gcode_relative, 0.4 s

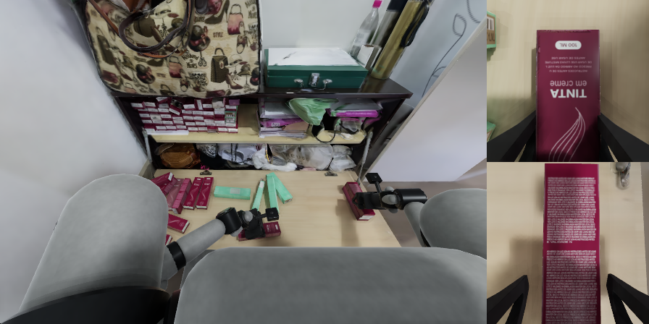R 461 -459 64, 50 -1 -87, 0 -100 1, 69. L 347 -12 26, 4 -51 -86, -99 -14 3, 44. Base. Camera 65 61 719, 70 0 -72, 0 -100 0

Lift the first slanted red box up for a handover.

T1 G91 G1 X0.6 Y3.4 Z3.4 A0.2 B-0.2 C0.4 S69.7
T2 G91 G1 X0.2 Y-1.1 Z2.5 A0.1 B0.2 C0.4 S38.2
